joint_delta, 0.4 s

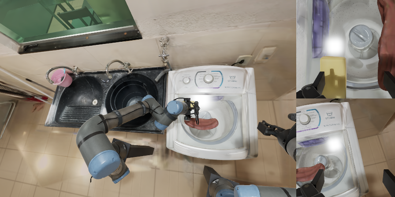R joints -72 -53 -111 -77 82 15, 369 -434 438, 50 2 -87, 0 -100 -2, 87. L joints -123 -112 -112 -27 88 44, 442 -85 83, 26 -21 -94, -95 -23 -21, 88. Camera 192 -156 1120, 23 35 -91, 30 -91 -28

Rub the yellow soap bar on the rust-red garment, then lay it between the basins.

R500500500500500500501 L524507485518480523500
